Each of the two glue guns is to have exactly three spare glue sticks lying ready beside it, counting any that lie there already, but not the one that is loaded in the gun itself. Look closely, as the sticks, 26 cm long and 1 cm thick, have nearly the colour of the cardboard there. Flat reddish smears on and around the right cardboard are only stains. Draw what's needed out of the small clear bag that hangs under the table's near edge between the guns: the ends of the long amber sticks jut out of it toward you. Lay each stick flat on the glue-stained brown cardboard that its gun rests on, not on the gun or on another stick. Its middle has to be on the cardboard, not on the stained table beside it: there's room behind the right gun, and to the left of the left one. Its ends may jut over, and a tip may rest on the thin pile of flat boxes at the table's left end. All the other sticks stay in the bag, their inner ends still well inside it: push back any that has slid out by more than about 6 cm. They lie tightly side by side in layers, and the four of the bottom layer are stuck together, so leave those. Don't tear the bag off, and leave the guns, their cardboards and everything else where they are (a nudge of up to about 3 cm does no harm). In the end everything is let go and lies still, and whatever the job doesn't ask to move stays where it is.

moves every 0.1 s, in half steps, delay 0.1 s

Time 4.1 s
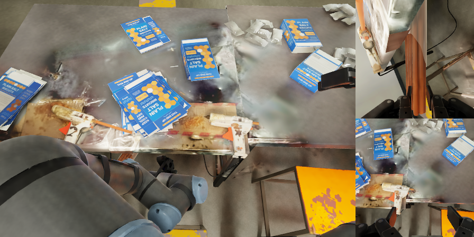C560 R590592326499589545600500502087 L448695298416549522538584461028

L472516506
L474514507
L481510504
L486508503
L492504502500500500472
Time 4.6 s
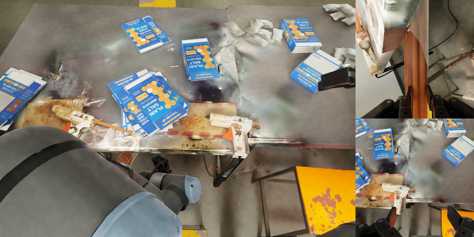C560 R590592326499589545600500502087 L444698299416549523539584461028

L494502501500500500472
L497502501500500500472
hold
L500502500500500500479
L501500498500500500479
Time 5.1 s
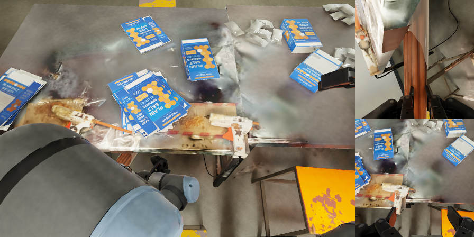C560 R590592326499589545600500502087 L443698299416549523538584461021

L501500498500498500479
hold
L498496484499496502490
L497490472
L487482446
L478476421
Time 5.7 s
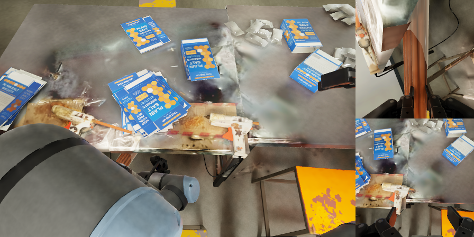C560 R590592326499589545600500502087 L443698298415549522538584461021

L468470400
L461466388
L456464381
L454464377
L456452381503498495490
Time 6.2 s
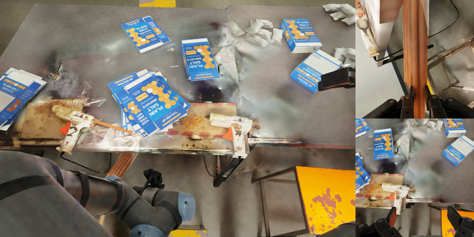C560 R590592326499589545600500502087 L438693283415548521538584461021

L459438387507498493490
L470408421517496478490
L482380450526496467490
L498386492521494454490
L512398522515494445490
